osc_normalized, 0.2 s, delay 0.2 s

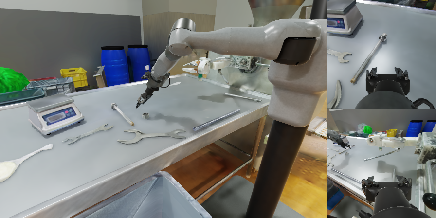R 294 -437 270, 74 34 -58, 41 -91 -1, 89. L 725 360 68, 52 25 -82, 43 -90 0, 73. Camera -189 867 506, 72 -56 -41, -61 -79 -1

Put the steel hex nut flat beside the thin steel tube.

[0.000, 0.000, 0.000, 0.000, 0.000, 0.000, -1.00, -0.093, 0.003, -0.002, 0.002, 0.007, -0.194, -0.64]
